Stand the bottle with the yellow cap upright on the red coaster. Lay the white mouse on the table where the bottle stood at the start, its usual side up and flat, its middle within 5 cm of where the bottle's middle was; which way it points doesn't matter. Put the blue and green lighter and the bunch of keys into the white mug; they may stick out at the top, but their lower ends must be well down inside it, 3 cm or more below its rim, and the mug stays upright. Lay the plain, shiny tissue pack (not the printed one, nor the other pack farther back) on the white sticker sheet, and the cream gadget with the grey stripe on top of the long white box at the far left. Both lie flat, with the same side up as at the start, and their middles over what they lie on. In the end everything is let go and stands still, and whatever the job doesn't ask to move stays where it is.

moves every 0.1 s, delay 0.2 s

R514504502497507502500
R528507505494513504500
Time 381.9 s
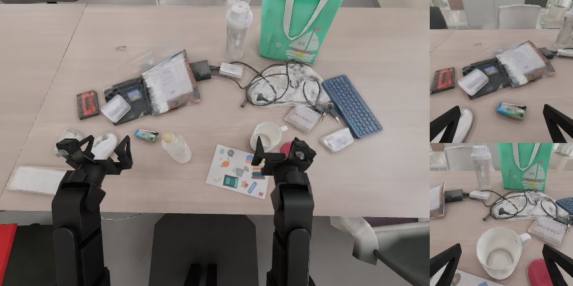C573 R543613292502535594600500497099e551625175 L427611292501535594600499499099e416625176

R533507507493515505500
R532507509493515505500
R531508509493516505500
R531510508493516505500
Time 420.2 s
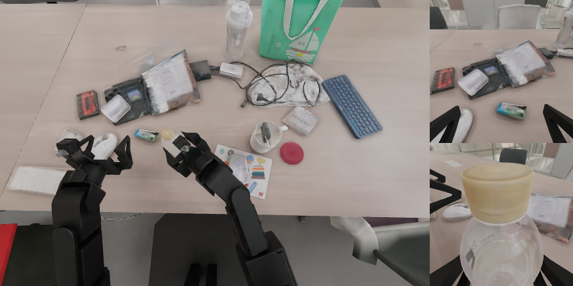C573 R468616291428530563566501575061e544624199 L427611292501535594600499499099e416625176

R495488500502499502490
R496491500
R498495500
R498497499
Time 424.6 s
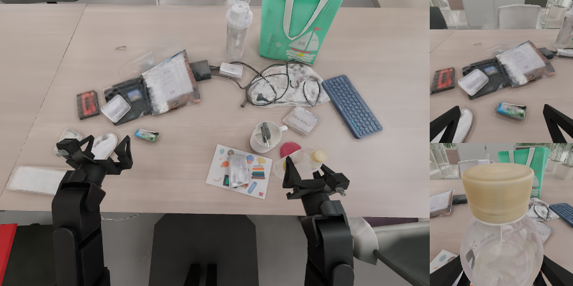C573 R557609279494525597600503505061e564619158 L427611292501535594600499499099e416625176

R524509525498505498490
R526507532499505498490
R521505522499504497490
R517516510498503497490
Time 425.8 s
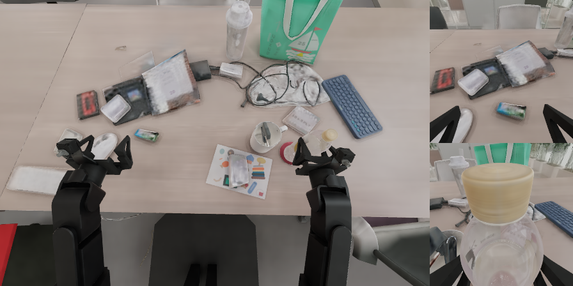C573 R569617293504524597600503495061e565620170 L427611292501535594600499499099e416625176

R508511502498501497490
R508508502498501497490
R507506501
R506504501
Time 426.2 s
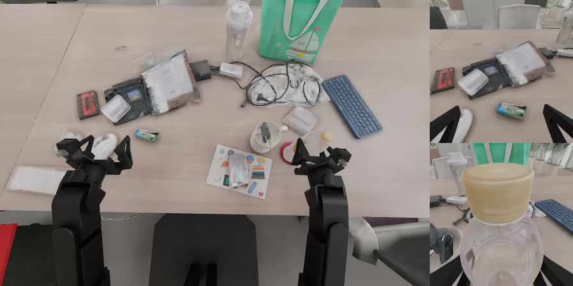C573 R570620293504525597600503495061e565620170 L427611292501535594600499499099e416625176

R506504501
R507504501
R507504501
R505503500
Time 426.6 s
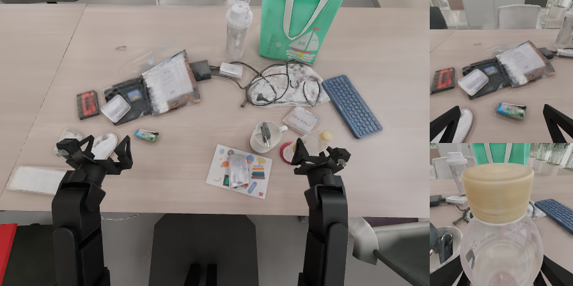C573 R570621294505525597600502495061e565620170 L427611292501535594600499499099e416625176

R504501500
R504501500
R504501500
R503501500
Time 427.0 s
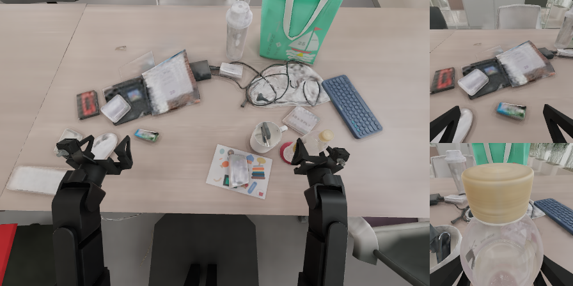C573 R570621294505526597600502494061e566620170 L427611292501535594600499499099e416625176

R502501500
hold
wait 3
R500501499500500500528 L488507499493504502500
R500500499500500500528 L476514497486508503500
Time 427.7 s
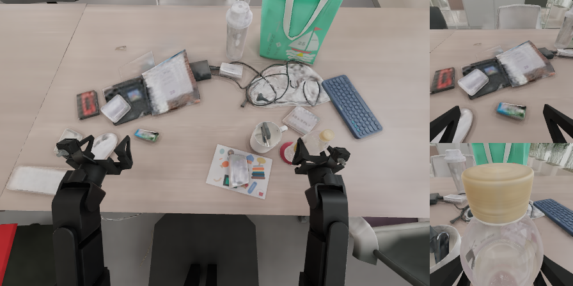C573 R571621294505526597600501495061e566620171 L427611292501535594600499499099e414624176

R500502499499500500520 L458512499486508507500
R499502499 L456512502486508507500
R498500484 L464514501487507506500
R498497469 L466513502488506505500
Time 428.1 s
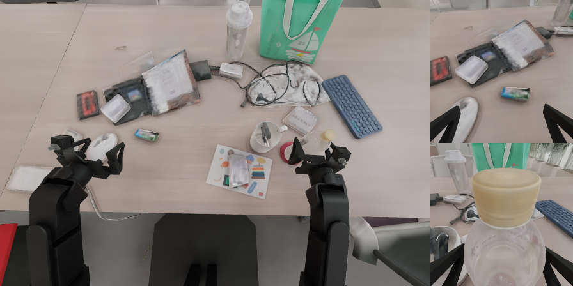C573 R571621294505525597600500495087e566620170 L420617290512552584599500485099e403621177

R498498466 L474510501490504504500
R499498466 L471509502490504505500
R498493465 L473511500488507503500
R499492469 L470510502490504504500
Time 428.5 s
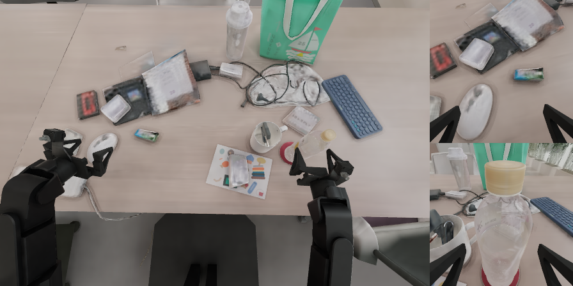C573 R571620285506526596600499495088e566619162 L411622289517566573597502475099e389615180

R506491471 L470511502490504504500
R512485475 L474513500489506503500
R515483477 L470512501490504505500
R513487481 L479515503493502503500
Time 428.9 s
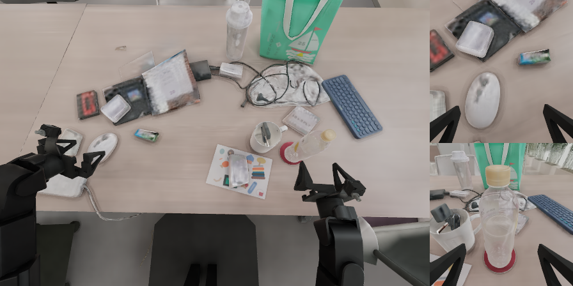C573 R572617274505526596600500494088e567616152 L402626288522577560594501465099e380609184

R509489486 L490518504495502501500
R507491488 L494518503496501501500
R506494490 L493513504497500501500
R504496491 L493509504
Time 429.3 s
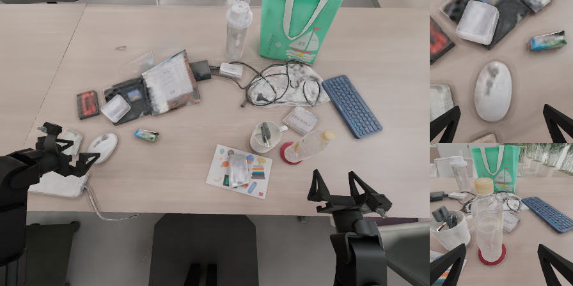C573 R577612269506525597600500494088e570613146 L396632288522583552592501461099e376605187

R504496492 L493508504498501501500
R503496492 L493508502e494494504
R503496492 L492508503
R503496492 L492507502498500502500
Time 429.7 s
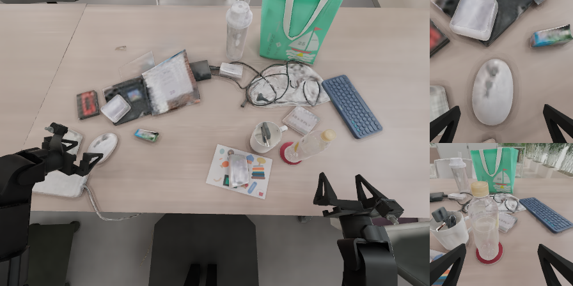C573 R579610267506525597600500494088e571611144 L396635289523584550592499460099e375604188

R503497493 L494506502
R501499495 L495502503
R499500496 L494501502
R499500496 L495500502
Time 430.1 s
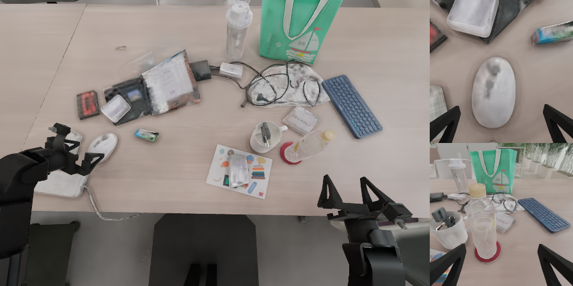C573 R581608265506525597600499494088e572610142 L395638290523584549591499459099e375604189

R499500496 L495500501
R499500496 L495500501
R500500498 L495500501
R500500499 L496499502
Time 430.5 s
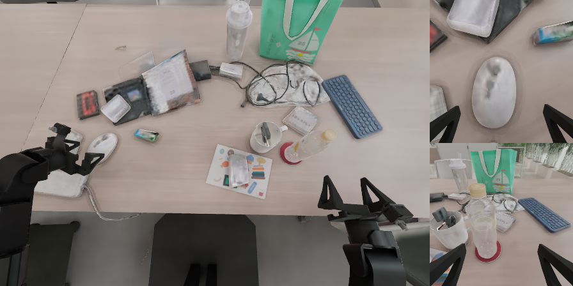C573 R581608265506525597600500494088e572610142 L395638290522584549591499459099e375604189

L497499501
hold
hold
hold
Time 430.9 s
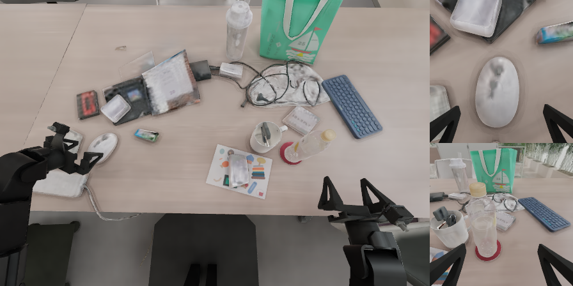C573 R581608264506526597600500494088e572610141 L394638290522585549592500460099e374603190

hold
L498513506500504500500
L496525512500509500500
L495532511497504500500
L497533508497499501500
L505526504
L509519503
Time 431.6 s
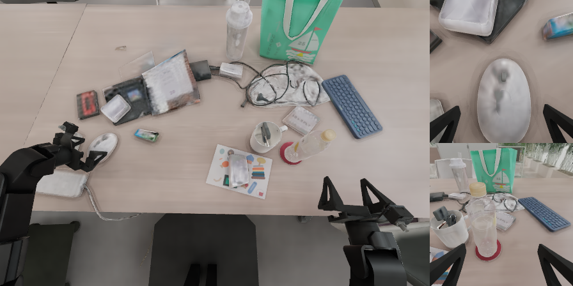C573 R581608264505526596600500494088e572610141 L392646294523585547588502452099e373601194

L511509504500500497494
L512504503500500497494
L512502502501501497488
L512501502501501497488
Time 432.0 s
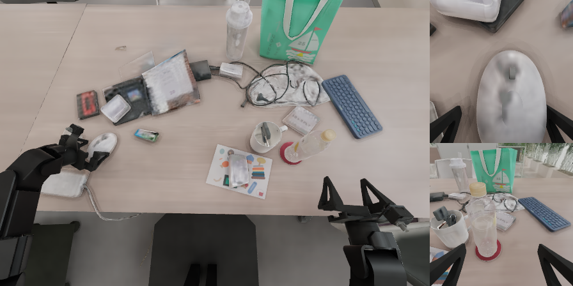C573 R581608264505526596600500494088e572610141 L391652295522586546588503453095e374601196

L511502501500500498488
L510502502500500498488
L509501502500500498488
L505500501500500499488
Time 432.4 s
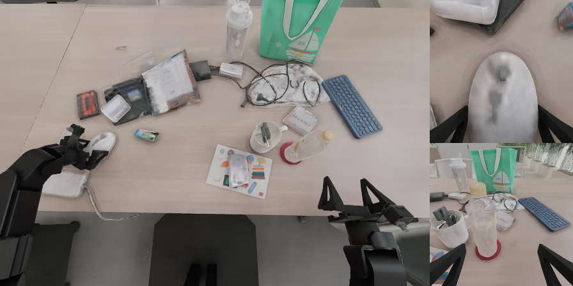C573 R581608264505526596600500494088e572610141 L392652295523585547588502453077e374602196

L503500500500500499494
L503500500500500499494
L502491500500500499494
L503480500500500499504
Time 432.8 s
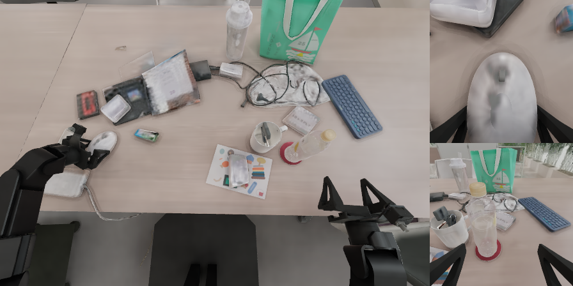C573 R581608264505526596600500494088e572610141 L393652296524585547588501453075e375602196

L502473501
L500467503503501501500
L497476502503501501500
L495485503504500501500
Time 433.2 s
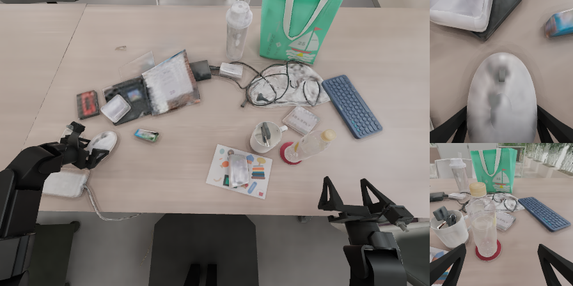C573 R581608264505526596600500494088e572610141 L395648295525586544588498453076e375602196

L493491502
L493492501
L494492500
L494492500
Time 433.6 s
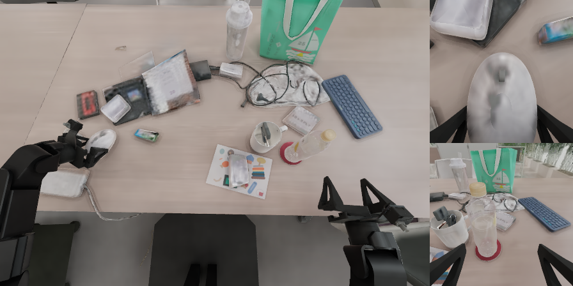C573 R581608264505526596600500494088e572610141 L396645295526586545588499452076e375602196

L494494500
L493497499
L495498499
L497500499
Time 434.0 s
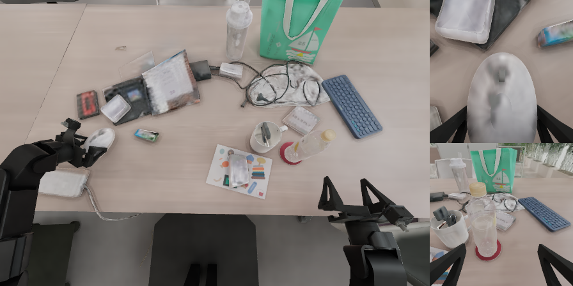C573 R581608264505526596600500494088e572610141 L396643296525585546588500452076e375602196

hold
hold
hold
hold
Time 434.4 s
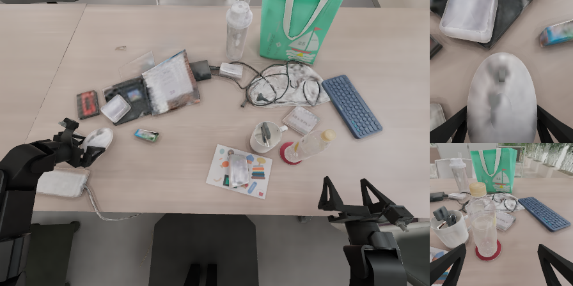C573 R581608264505526596600500494088e572610141 L395643295525585546588500452076e374602196

hold
L513488499
L526477498
L542479500502502498500
L549491501503502497500
L553503498501502497500
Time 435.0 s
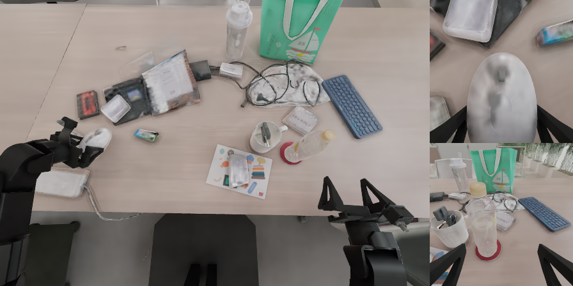C573 R581608264505526596600500494088e572610141 L397638294521586546589502454076e375602195

L553507495500502498500
L552505497500503498500
L552503497500503497500
L550502497500502498500
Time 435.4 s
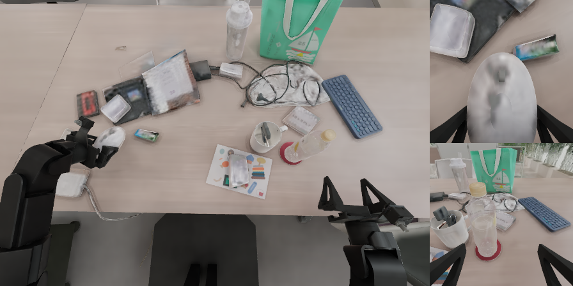C573 R581608264505526596600500494088e572610141 L411637294521586547589502455076e382608196

L551502496500502498500e522512506
L552502496500502497500e521511506
L551503495500503498500
L552502496501503498500
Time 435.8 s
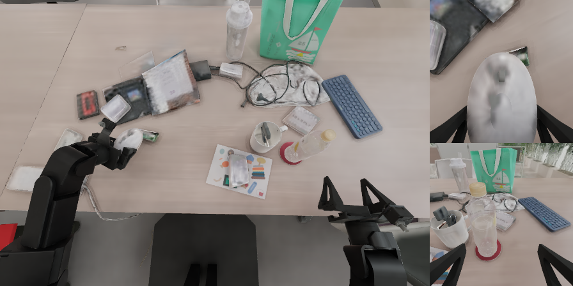C573 R581608264505526596600500494088e572610141 L426639293521586547589502455076e390612197

L553502496500503497500
L552502495500502497500
L550501496
L552500495500502497500
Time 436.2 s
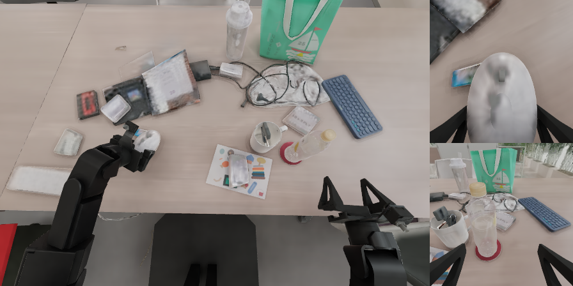C573 R581608264505526596600500494088e572610141 L441640292522586547589502455076e398616199

L552502495499502497500e527507508
L551504495499502497500e526506508
L545504496
L535502498
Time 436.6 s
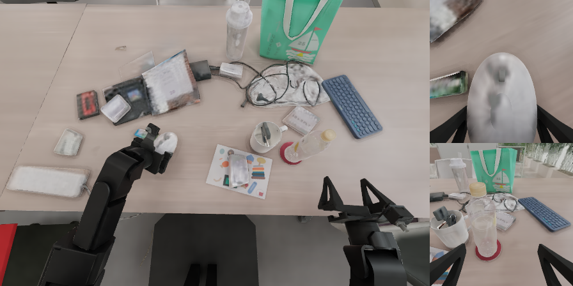C573 R581608264505526596600500494088e572610141 L456641290522586547590501455076e407619201

L523511499
L514517501
L513520499
L515518497
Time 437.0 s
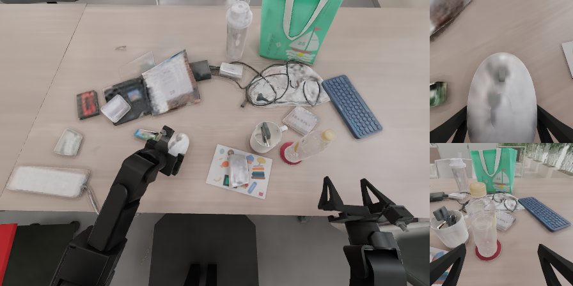C573 R581608264505526596600500494088e572610141 L464643290524584548589501454076e412621202

L515516496
L514514496
L513513496
L514512496
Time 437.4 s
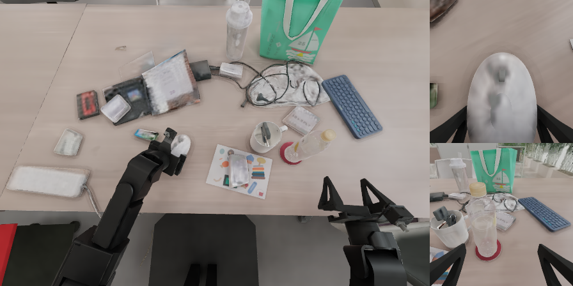C573 R581608264505526596600500494088e572610141 L465648290523585548589501455076e413621201

L515513496
L515511496
L514508496
L513506497
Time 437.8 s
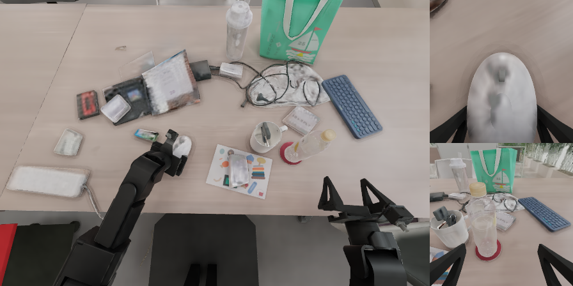C573 R581608264505526596600500494088e572610141 L465650290523585548589501455076e413621201

L512505497
L512504497
L513504497
L512504497
L510503498
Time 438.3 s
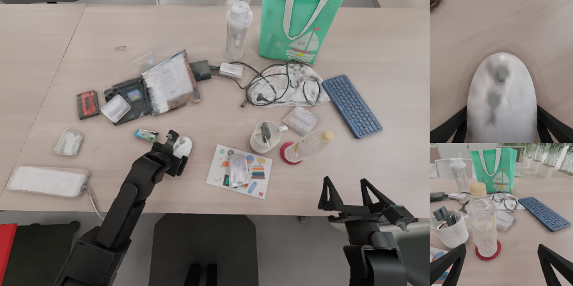C573 R581608264505526596600500494088e572610141 L466651290523585547589501454076e413621201

L504502499
hold
hold
L501501500500500500526
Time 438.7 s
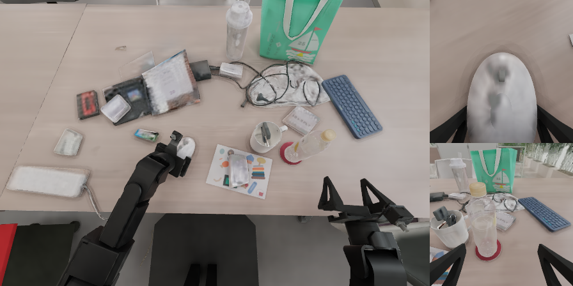C573 R581608264505526596600500494088e572610141 L468652290524585546589500454076e415621201

L501501500500500500526
L500500500500500500517
hold
hold
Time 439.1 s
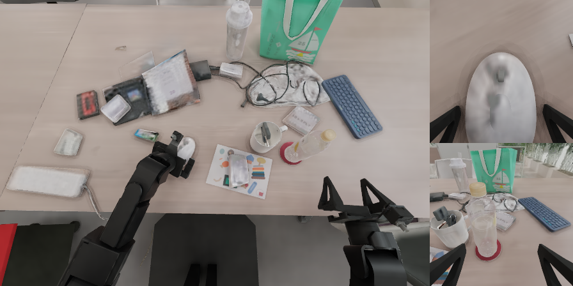C573 R581608264505526596600500494088e572610141 L469652290524585546589500454099e415621201

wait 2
L497477495
L495455491
L480445497504499499500
L463453502505498498500
